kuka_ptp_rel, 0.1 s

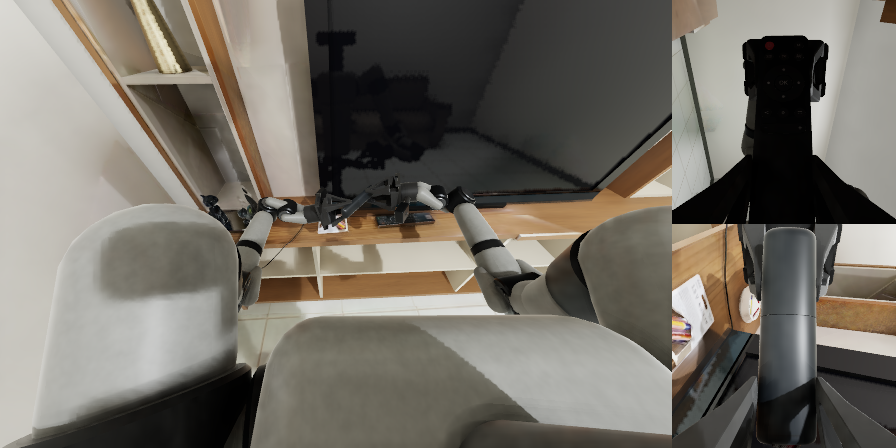R joints -15 22 -2 -90 -40 -76 -40, 533 -43 183, 18 95 -24, 3 24 97, 36. L joints -18 18 -6 -77 88 88 -39, 495 24 168, 0 -97 22, 4 22 97, 37. Torso joints 459. Base. Camera 64 61 543, 69 0 -72, 0 -100 -1

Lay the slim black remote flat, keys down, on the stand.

R: PTP_REL {A1 -0.03, A2 0.14, A3 -0.08, A4 -0.10, A5 0.16, A6 0.03, A7 0.00}
R: GRIP(25.5)
L: PTP_REL {A1 -0.04, A2 -0.01, A3 -0.06, A4 0.01, A5 0.24, A6 0.06, A7 0.36}
L: GRIP(57.5)
